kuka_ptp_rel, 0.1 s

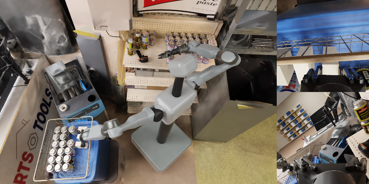R joints -35 -58 -2 127 142 -19 -50, 372 -176 206, 52 78 -34, 56 -61 -56, 89. L joints 80 24 10 -79 34 -21 7, 310 771 -221, 22 27 -94, -73 69 3, 39. Camera -381 694 1503, 39 -33 -86, -65 -76 0

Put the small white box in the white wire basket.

R: GRIP(89.4)
L: PTP_REL {A1 0.10, A2 -0.18, A3 -0.08, A4 0.07, A5 0.11, A6 0.13, A7 0.00}
L: GRIP(0.0)
